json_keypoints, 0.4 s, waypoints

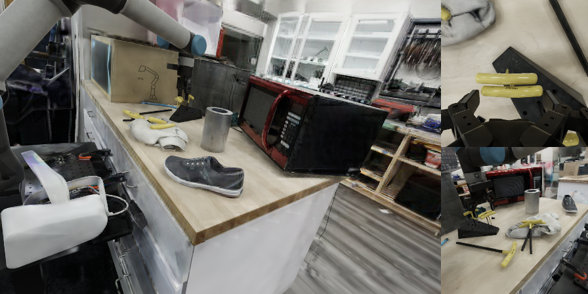R 679 305 114, 0 -7 -100, 15 99 -7, 85. Camera 136 -660 325, 62 69 -37, 78 -60 19
{"arm": {"points": [679.8, 313.1, 233.7, 671.8, 253.0, 117.7, 687.1, 356.2, 110.3]}}

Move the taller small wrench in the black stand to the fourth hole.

{"arm": {"points": [678.2, 315.0, 229.2, 670.4, 254.2, 113.5, 684.9, 357.8, 105.6]}}
